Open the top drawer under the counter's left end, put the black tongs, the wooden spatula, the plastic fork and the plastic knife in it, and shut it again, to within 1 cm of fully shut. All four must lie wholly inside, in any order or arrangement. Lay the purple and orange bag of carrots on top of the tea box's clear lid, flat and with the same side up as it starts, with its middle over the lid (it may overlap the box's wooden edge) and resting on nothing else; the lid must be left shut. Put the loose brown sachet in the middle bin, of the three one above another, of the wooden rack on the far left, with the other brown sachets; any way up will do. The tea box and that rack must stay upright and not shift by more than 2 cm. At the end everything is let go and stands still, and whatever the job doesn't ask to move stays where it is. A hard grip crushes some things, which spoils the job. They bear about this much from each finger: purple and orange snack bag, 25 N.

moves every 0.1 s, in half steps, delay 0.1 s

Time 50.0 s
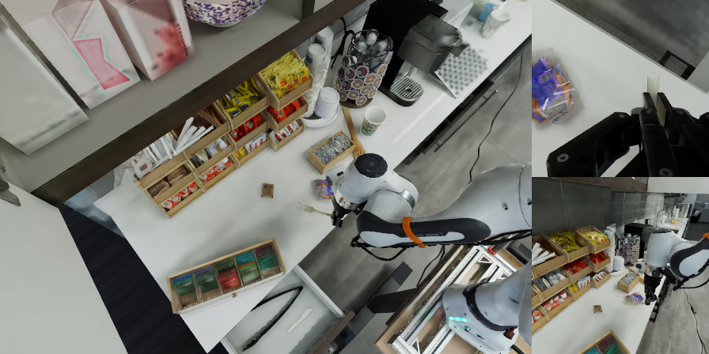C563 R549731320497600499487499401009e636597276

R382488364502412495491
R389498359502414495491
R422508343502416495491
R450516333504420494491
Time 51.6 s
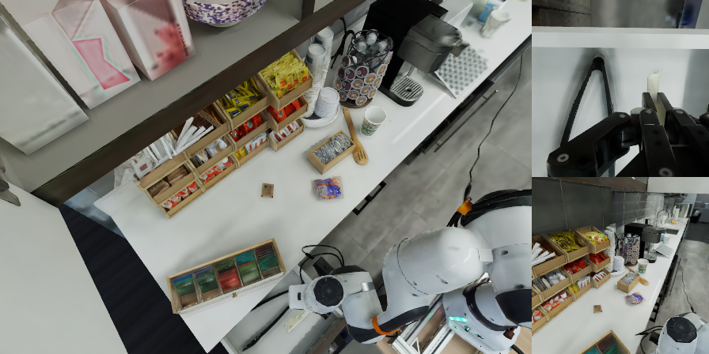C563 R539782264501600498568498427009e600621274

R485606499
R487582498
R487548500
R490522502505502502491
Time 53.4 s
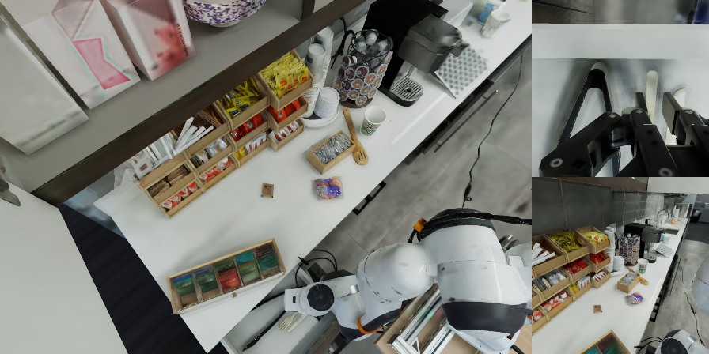C563 R537797264500600500567500426022e590634271

R503496501
hold
hold
hold
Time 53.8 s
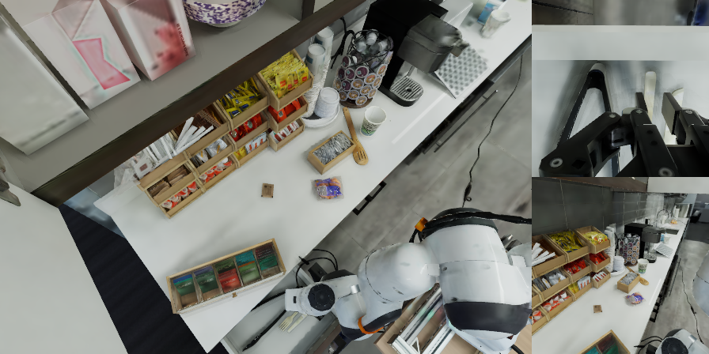C563 R537796264500600500567500426022e591633272

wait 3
R501502496
R501478496500504500500
R501456496500510500500
R503404497501524502500
R506360500501536502500
R523326522501548502540
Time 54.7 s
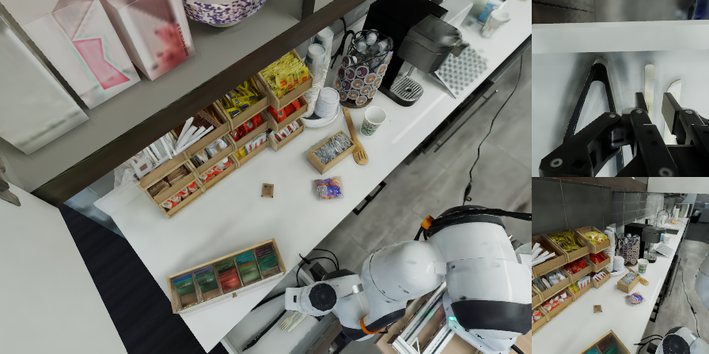C563 R535789264497600500562501421022e596626272

R537308544502554499540
R564334589502560499540
R582368626503564501533
R596408652501568502523
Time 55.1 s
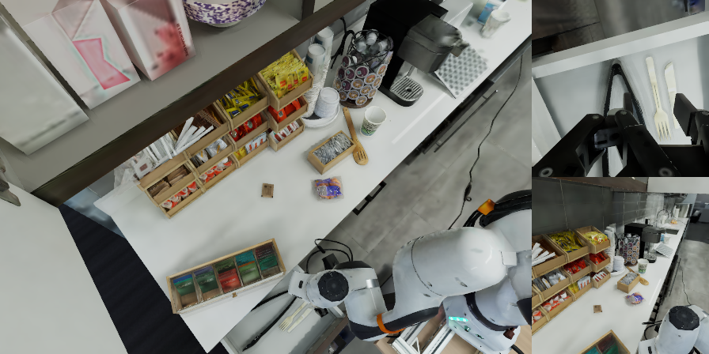C563 R541763277496600502535504406057e613610273

R601438665501570502514
R595454668499572503505
R586456665499574504500
R579456663500574506500
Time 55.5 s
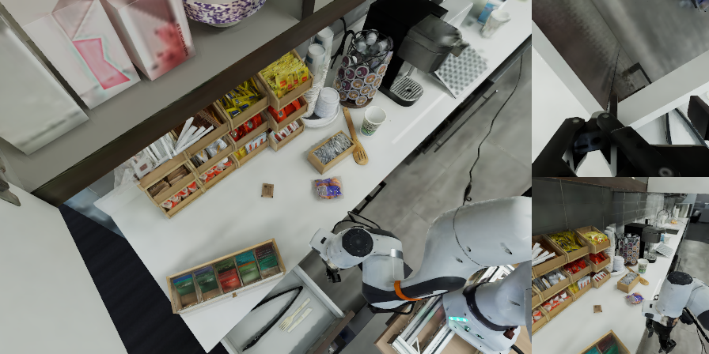C563 R554757301496600504505504400067e624603277

R574454662501576508500
R572454661501576508500
R570454664501576508500
R570454664501576508500
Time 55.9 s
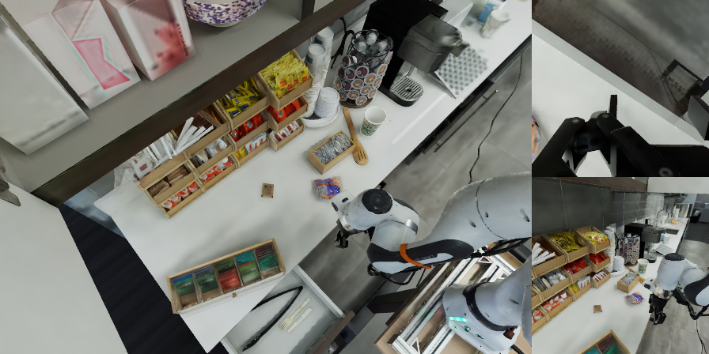C563 R566751327495600507468505405067e632600281

R568454664500576506500
R565454668500574506500
R560454672500572506500
R559456674498570507500
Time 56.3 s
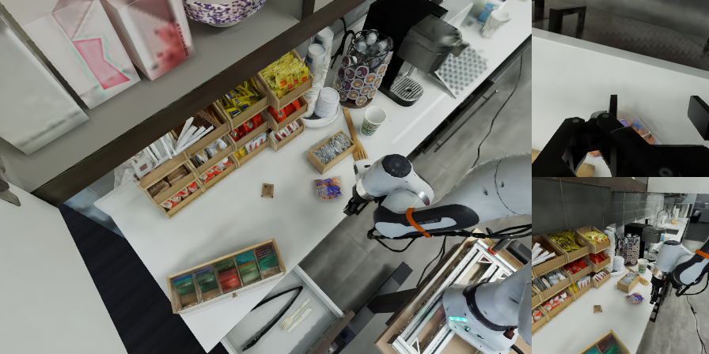C563 R579745352495599511436505423067e637599285

R558458677498570507500
R558466681498568505500
R557476686499566504500
R549514676499560503500
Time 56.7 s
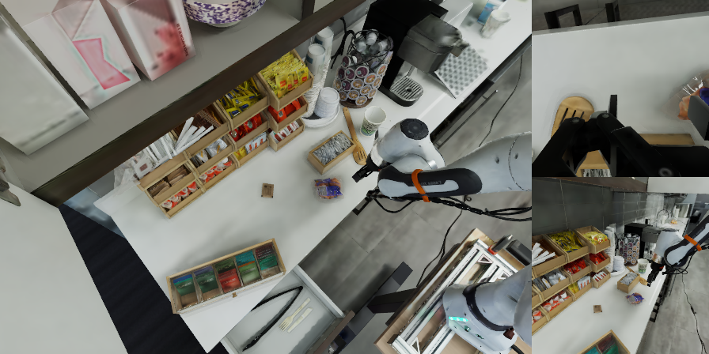C563 R593737380495599514412502452067e638601291

R544550667499556503500
R525588627496546501500
R508614593496538501500
R490608561498528501500
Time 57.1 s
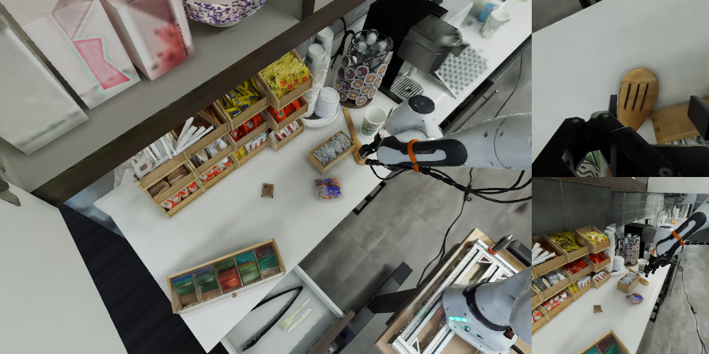C563 R601743395497599513404501471067e635606299

R477592542501520502500
R473558531503514501500
R474532527503508503500
R477514525503506503500
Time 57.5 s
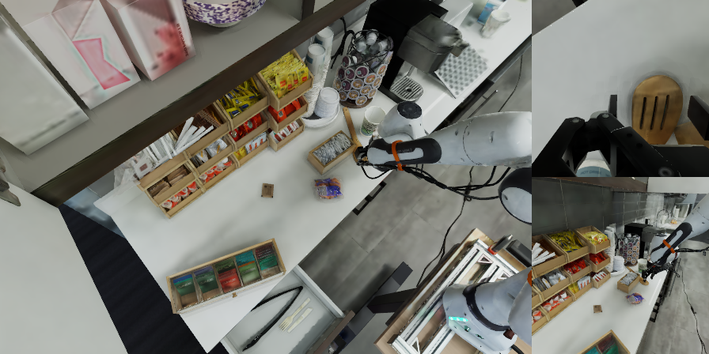C563 R601754397499599512402502478067e630613306

R479506525503504503500
R480506522503504503500
R482508519
R485510516
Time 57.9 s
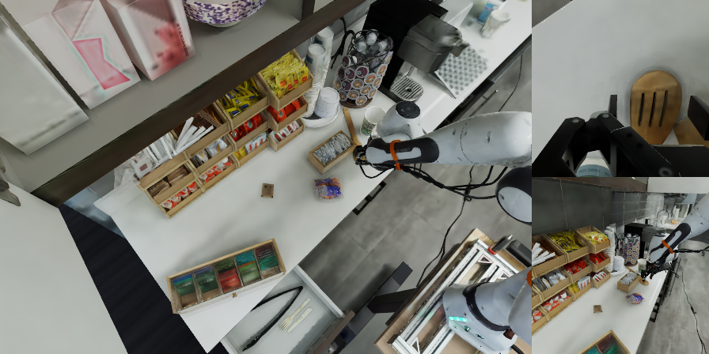C563 R600753399498599513402501480067e629614307

R489510510
R494508506
R497504503
hold
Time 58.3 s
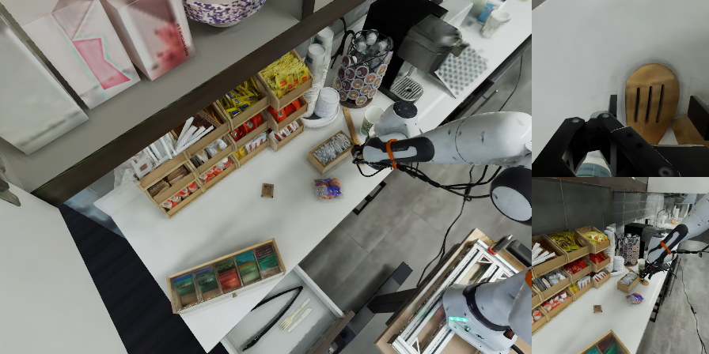C563 R598755401498599514402500480067e628615308

hold
R501496497
R501496497
R501496497
R501496497
R501496497
R503496497
R503496497
R501502497
R499506496
R499516496
R499524496
R501530496
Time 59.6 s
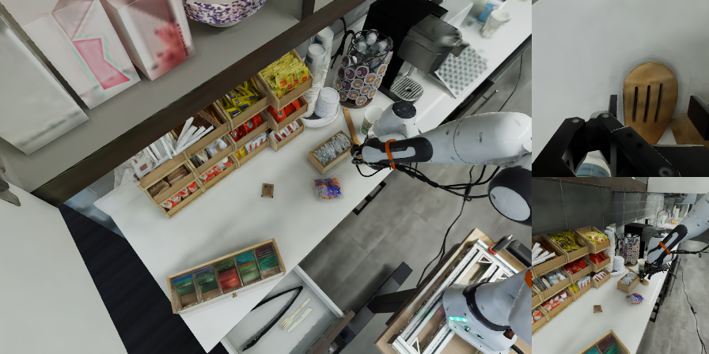C563 R598755401497599514402500481067e627616308

R501536497
R499534498
R499530498
R498522501
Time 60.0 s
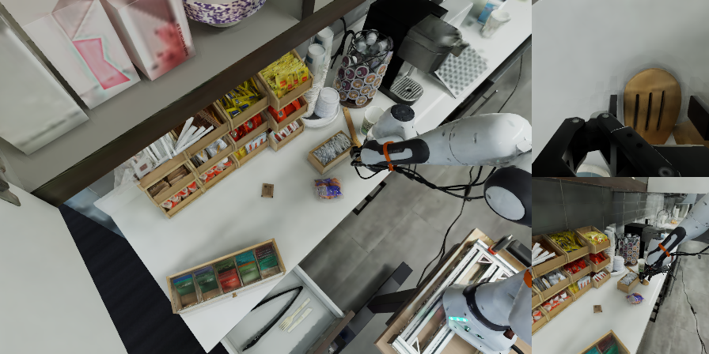C563 R598759400498599514402501481067e626617309

R498516501
R499512503
R499510503
R499510503
R499510503
R499512503500498500460
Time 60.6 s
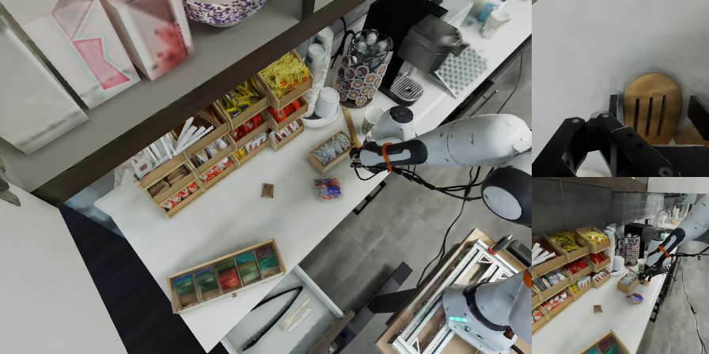C563 R598760400498599514402501481067e626617310

R501510504500498500460
R501508504500498500460
R501504504500498500460
R503506503500498500460
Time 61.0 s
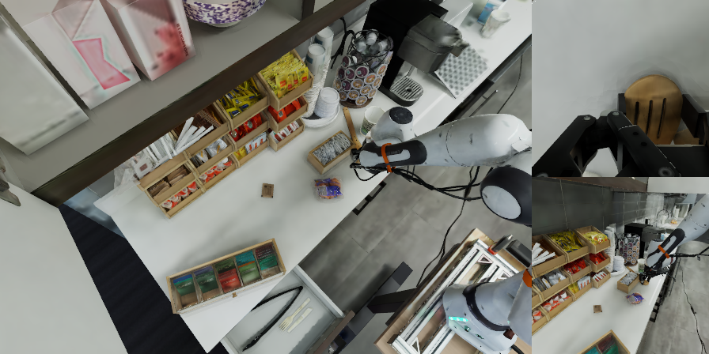C563 R597760400497599514402500481054e626618310

R501506502500498500460
R501506502
R500506500
R500506500
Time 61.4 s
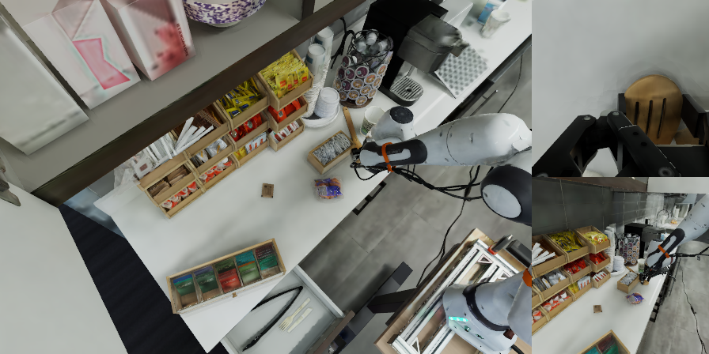C563 R598760400497599514402500480054e627618310

R499506498
R499506498
R499506498
R499506498
R499506498
R499506498
R508492486
R515478476500496500490
R522460462
R531442446500494500490
R535418428498490501490
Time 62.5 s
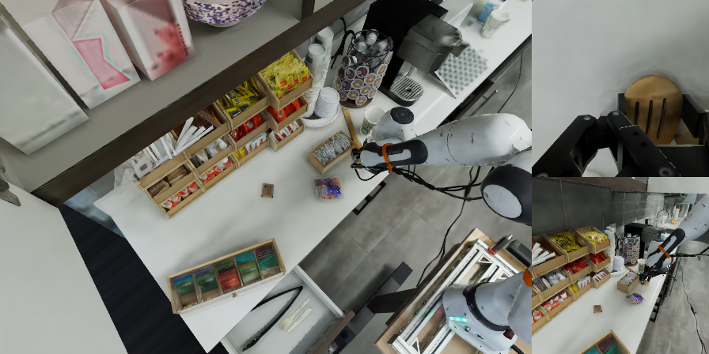C563 R599760399497599514402500478054e628616309

R535396415500486500490
R533376403500482500490
R530366389500480500490
R526354373498480501490
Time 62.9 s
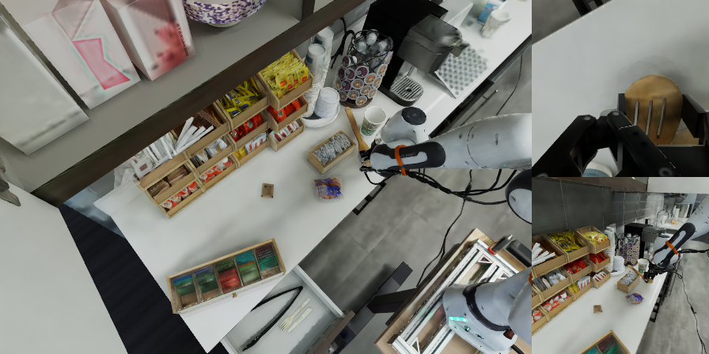C563 R602749392497599516404501471053e634608301

R526346361496482501490
R506352336494482502490
R488362315494480502490
R460398295494464502490
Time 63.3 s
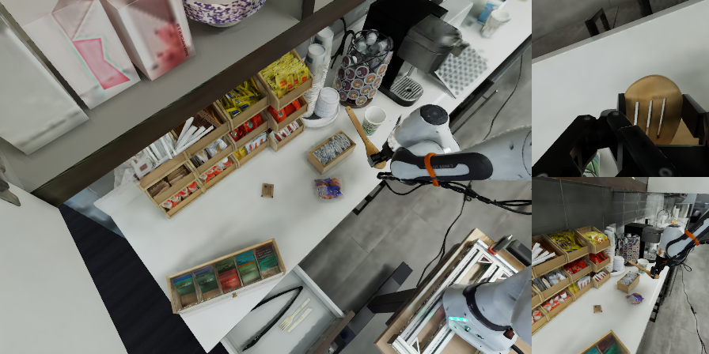C563 R602731377496599515408502460053e647597285

R439430286497446503490
R426464286496430501490
R421488295498420501490
R424502310497412499490
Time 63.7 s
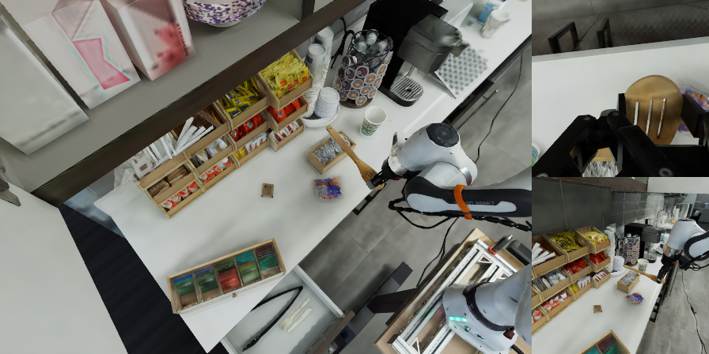C563 R589725349491599511425501434053e657593272

R426506325500410500490
R424506338499410503490
R422506345499410504490
R421504348499408504490
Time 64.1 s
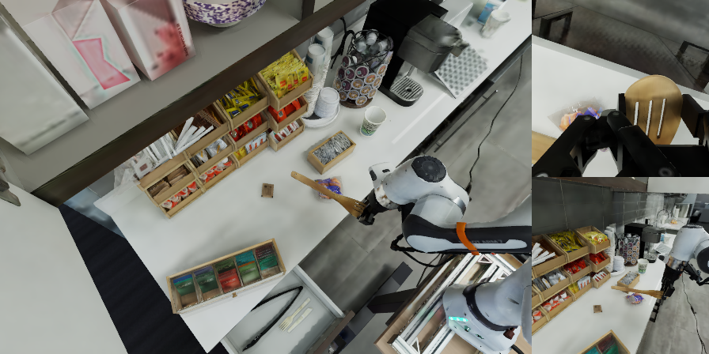C563 R574729322488599505469501405053e658592268

R420506350499408504490
R417510349499408503490
R415514350499410503490
R409522350499410503490
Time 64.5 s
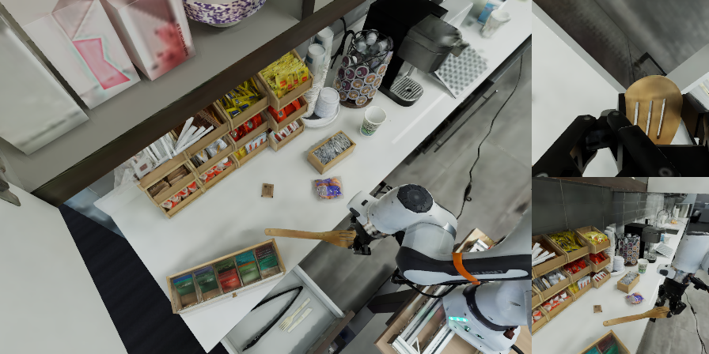C563 R563730302486599499510500400053e655593268

R400526349499410503490
R400546353500414500490
R400566355500416500490
R412604375502438499490
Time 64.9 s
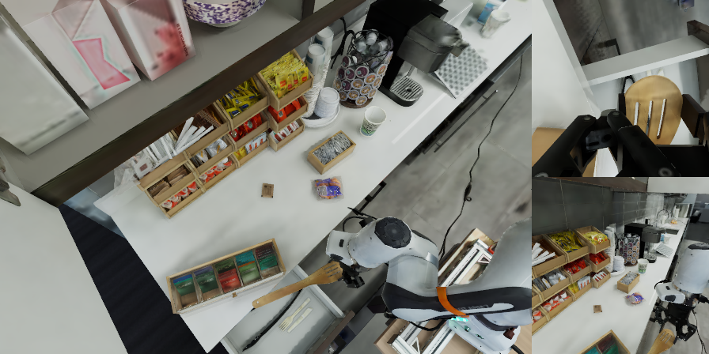C563 R550735279487599492553500415053e642595266

R423634394502458499490
R445658426502478499490
R461668450501490497490
R476662475
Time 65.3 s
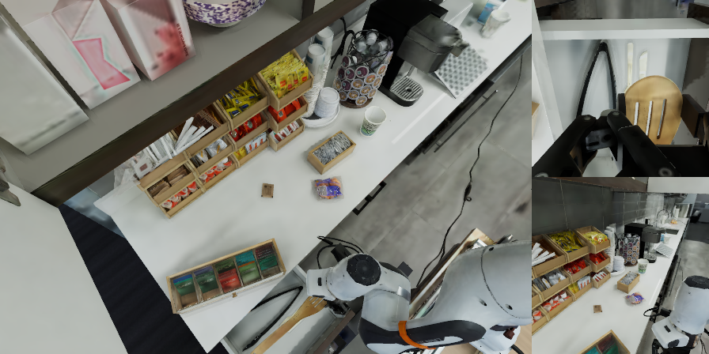C563 R542759263490599491567500426053e618605264

R483652489
R485642499
R487636500
R487624498
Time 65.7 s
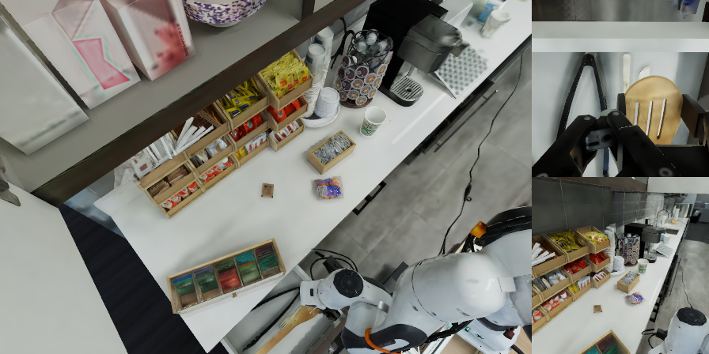C563 R543782262491599491567499426053e600620267

R486616497
R484588497
R484564497
R482532498
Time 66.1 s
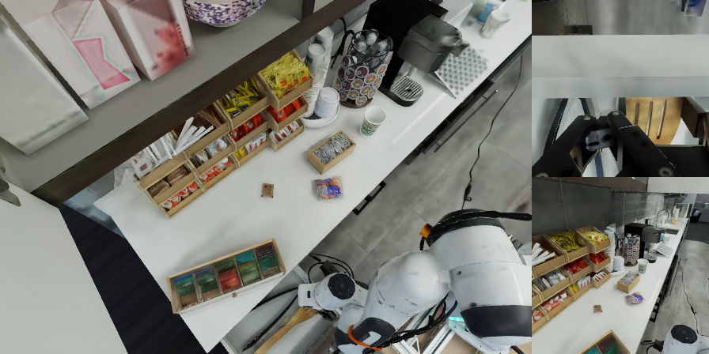C563 R543796262491599491566499425053e592631270

R483506500
R485492499
R489484500
R494486500
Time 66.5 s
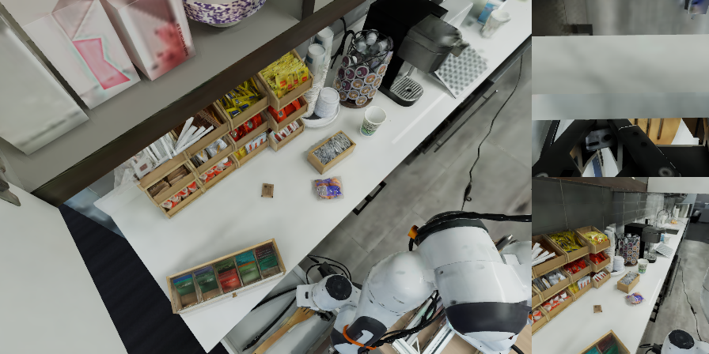C563 R541799262490599490566499425053e590635271

R494486502
R496486501501498502514
R497484503501498502513
R499486503501498502513
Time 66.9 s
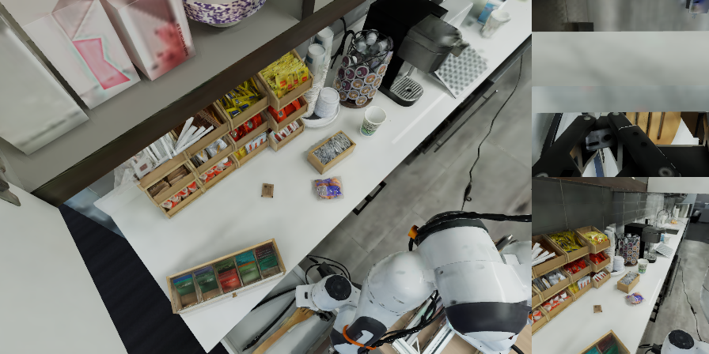C563 R541799262490599491567500426059e590635271

R503486501500500500508
R504488501
R506490500
R508490499
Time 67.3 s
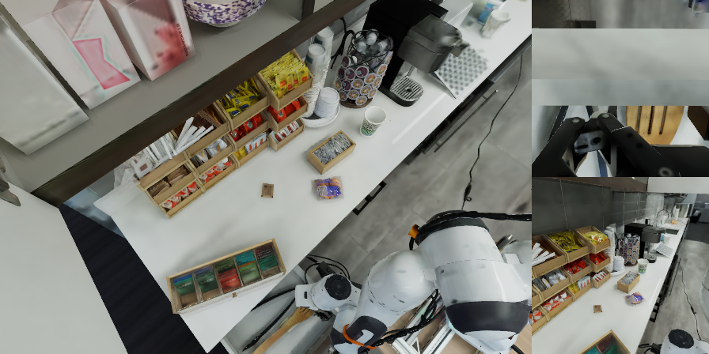C563 R540798262489599491567501426067e590634271

R508492499
R508494499
R506498498
R504500499
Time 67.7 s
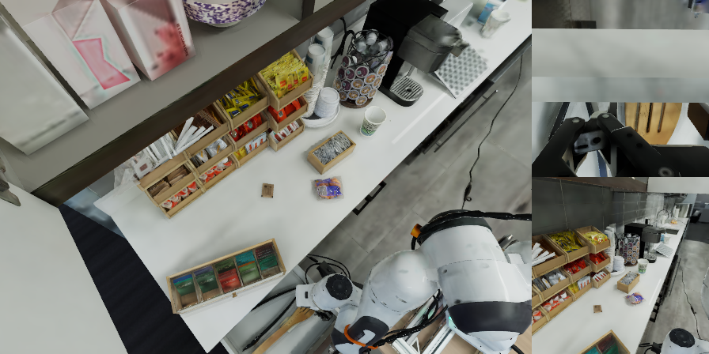C563 R541797262489599491568501426067e590634271

hold
hold
hold
hold
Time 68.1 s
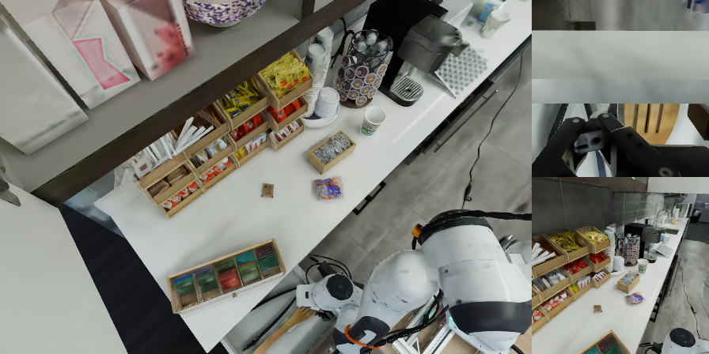C563 R541797262489599491567500426067e591633271

R499478496
R496456495503500497500
R492406490507500495500
R489362487512498493500
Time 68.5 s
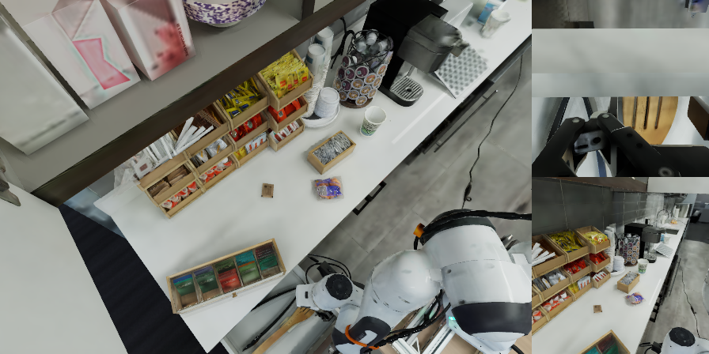C563 R540794262491599491567499425067e594629267

R500326466516498492460
R512306445520500491460
R549344401519500489460
R582392370519502489460
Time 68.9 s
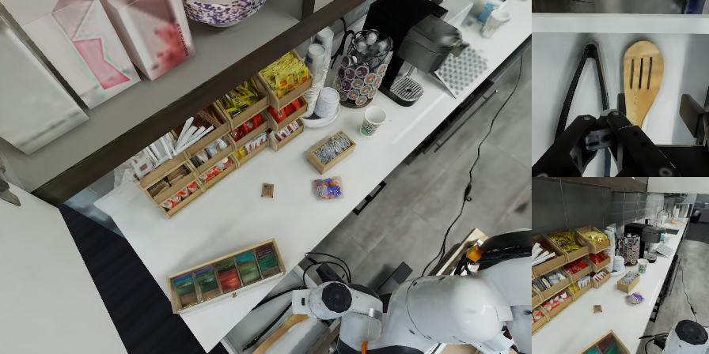C563 R539770256496600500567502426044e606615253

R607448348519500489460
R616488345520500491466
R608522352520500491476
R596542361519500493486
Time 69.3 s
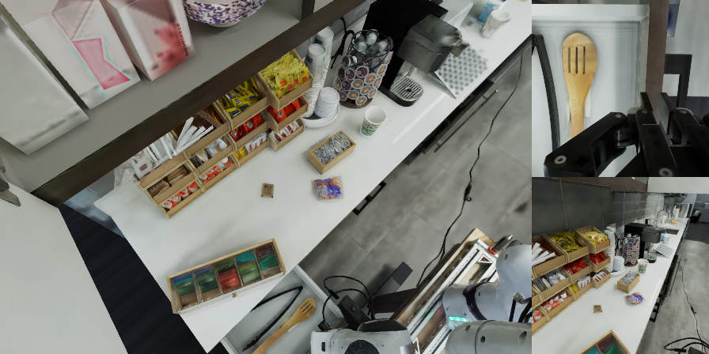C563 R557764232504600509568504427004e620607240

R561578399512500498500
R528612437509500501500
R496634476
R473648495
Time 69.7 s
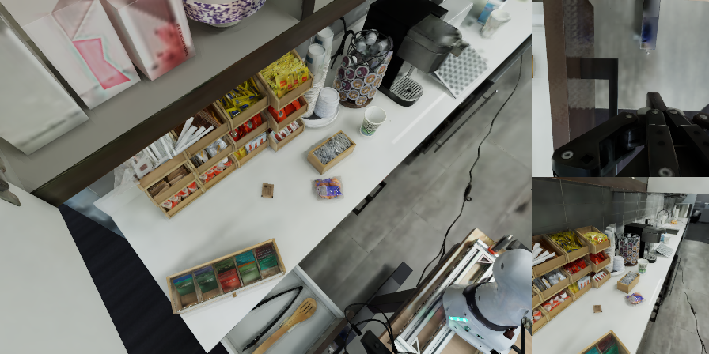C563 R570776219507599515568506427000e618613229

R454626508
R443602512
R438566516496500506500
R435540515496498506500
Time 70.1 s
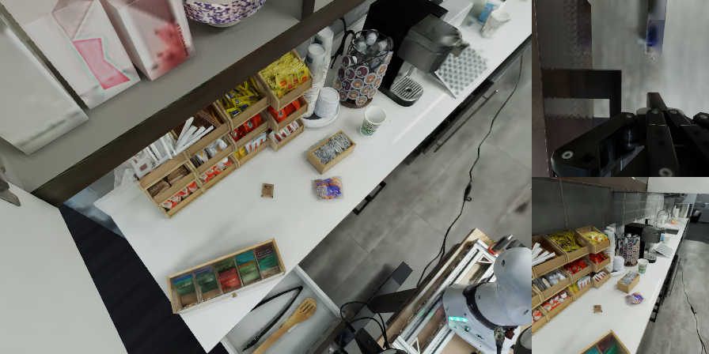C563 R567788223508598517567507426000e611621225

R427524527498496507500
R420516538502496510500
R398516565509496514500
R377516589517494517500
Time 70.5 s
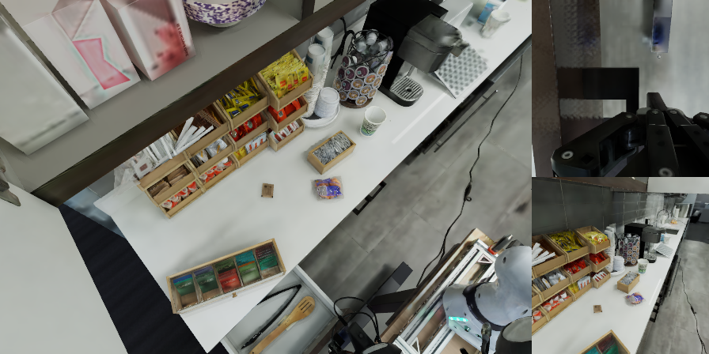C563 R562790227507598517565508425000e607624226

R359516609523494522500
R350516621527494522500
R348516621530494523500
R351516618530494525500
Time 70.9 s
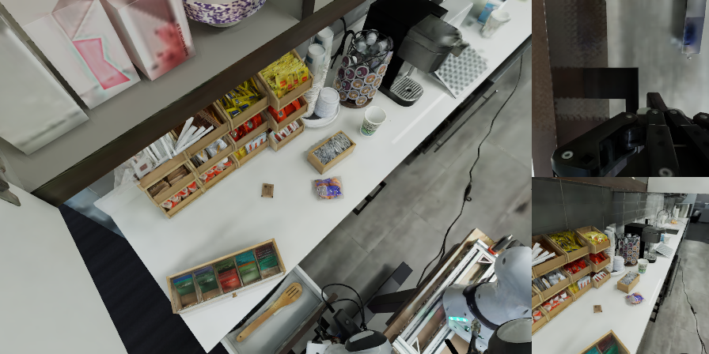C563 R548790243501596526565520426000e604629224

R356516614530494523500
R359516611530494523500
R368516599527494522500
R376516592525494521500
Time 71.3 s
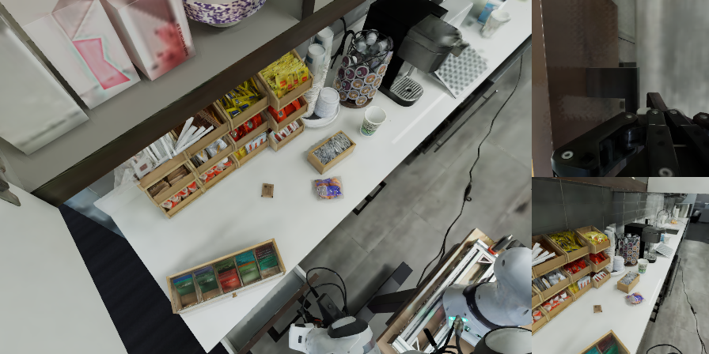C563 R532790261493592539561535429000e600637221

R396516570519492517500
R412516551514492514500
R429516534510492511500
R440516522505492509500
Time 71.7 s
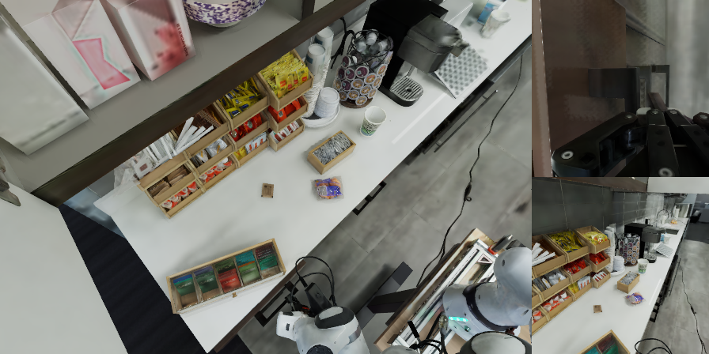C563 R525791269490589545560541431000e598642221

R444514516503492508500
R445512514503492508500
R446510515502492506500
R444510516502492506500
